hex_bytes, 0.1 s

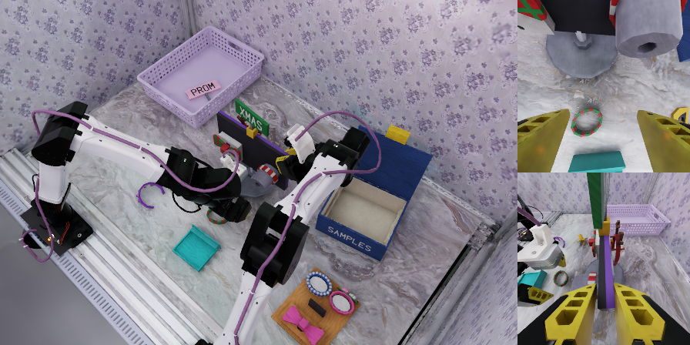R 58 880 645, -66 48 58, 66 -1 75, 19. L -77 982 583, 39 86 33, 77 -11 -63, 84. Camera 1057, 0 82 57, 100 1 0

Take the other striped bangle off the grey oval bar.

800800800800800800CCB87284B7D67F09D8871168
